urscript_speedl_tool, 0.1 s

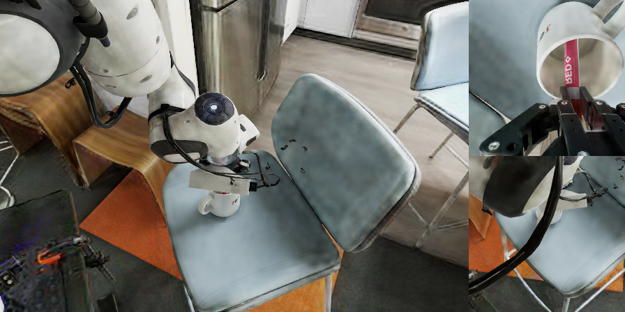R -26 669 575, 4 94 35, -98 -2 18, 17. Camera 783, -1 72 69, 100 1 0

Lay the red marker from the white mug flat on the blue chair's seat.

speedl(in_tool([-0.083, -0.003, -0.128, 0.00, 0.00, 0.00]), a=5)
rq_move(255)
